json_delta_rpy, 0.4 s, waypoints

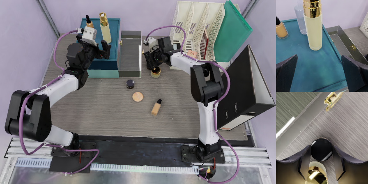R 509 -54 41, 51 51 -69, 71 -70 1, 43. L 459 203 237, 96 -28 -3, -28 -96 0, 85. Camera -128 7 834, 48 1 -88, 4 -100 1

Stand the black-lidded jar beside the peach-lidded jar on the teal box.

{"right": {"position": {"x": 0.1, "y": 0.1, "z": 0.1}, "rotation": {"roll": 0.0, "pitch": -0.1, "yaw": 0.0}, "grip": 0.00}, "left": {"position": {"x": -40.5, "y": -35.9, "z": -9.5}, "rotation": {"roll": 1.7, "pitch": -3.9, "yaw": -6.5}}}
